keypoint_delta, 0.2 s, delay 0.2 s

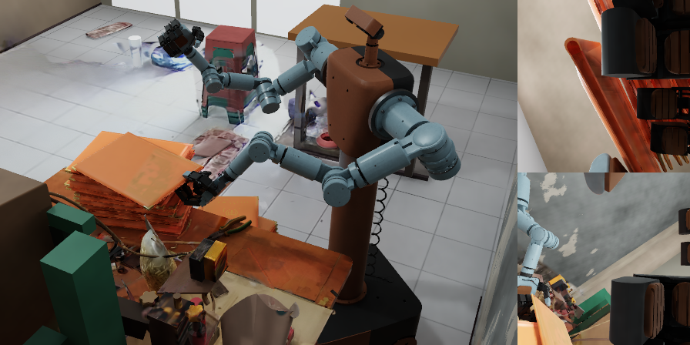R -249 748 1906, 45 13 -88, 75 48 45, 63, tips -74 -67 113, -88 -140 119, -66 -155 116, -14 -82 62, 5 -92 53. L -234 1005 1437, -76 -54 35, -49 84 24, 23, tips -74 78 105, -73 117 109, -44 110 100, -12 82 60, 8 92 53. Camera 1221, 0 56 83, 100 0 0

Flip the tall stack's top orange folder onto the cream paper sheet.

R571521507562490522498535520t500499499i502503500m501503500r500500500l500500500 L498482502515471494494511504t500499501i500499500m502495496r500500500l500500500
